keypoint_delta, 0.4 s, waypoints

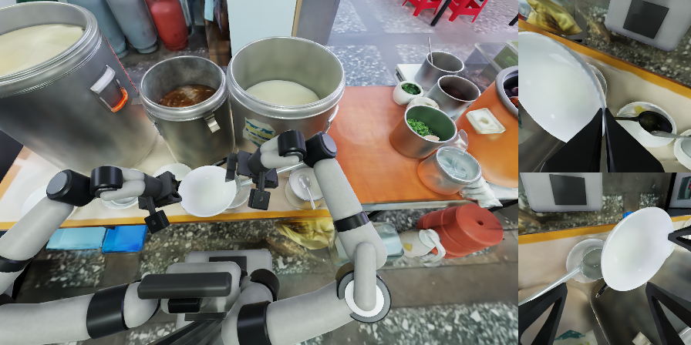R -31 516 264, -44 90 -2, -90 -44 -2, 89. L -219 571 235, 37 92 12, -87 39 -30, 2. Base. Camera 807, 2 87 49, 100 -2 0

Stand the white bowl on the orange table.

R500500500500500500500500501 L507501503507498498499501494 B500500500
